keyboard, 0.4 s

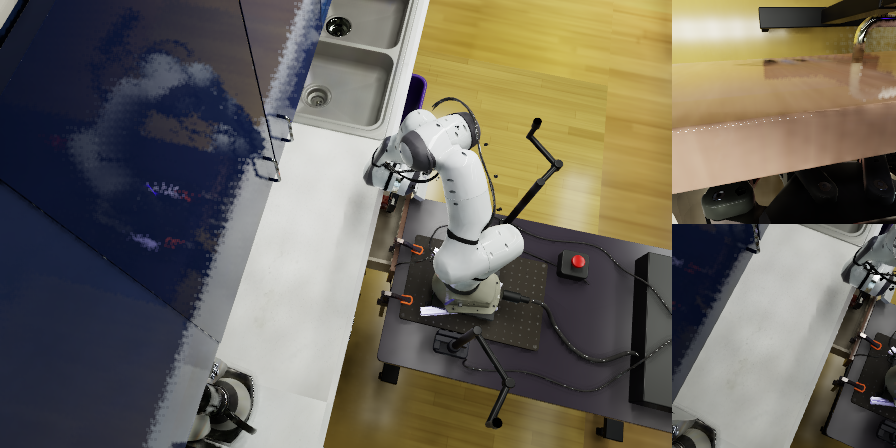R 211 1851 810, -11 98 -18, -24 -21 -95, 58. Camera 1711, 0 93 37, 100 0 0

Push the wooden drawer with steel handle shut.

> a1 r1 s1 z30
